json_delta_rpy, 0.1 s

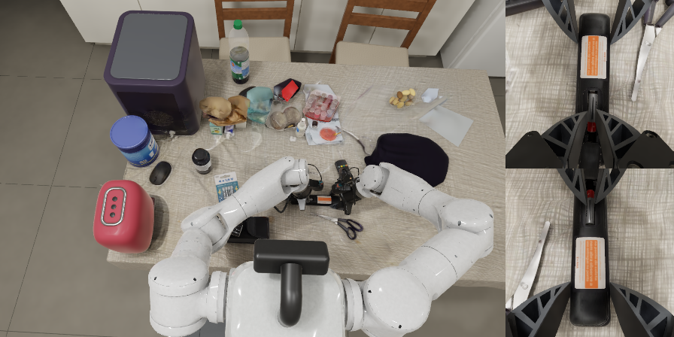R 377 -227 16, 0 42 -91, 100 0 0, 41. L 377 -120 34, 2 -31 -95, -100 -4 0, 18. Camera -24 59 1234, 39 2 -92, 5 -100 0

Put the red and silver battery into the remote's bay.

{"right": {"grip": 0.30}, "left": {"position": {"x": -0.1, "y": 2.9, "z": 2.9}, "rotation": {"roll": 0.1, "pitch": -0.1, "yaw": -0.1}}}
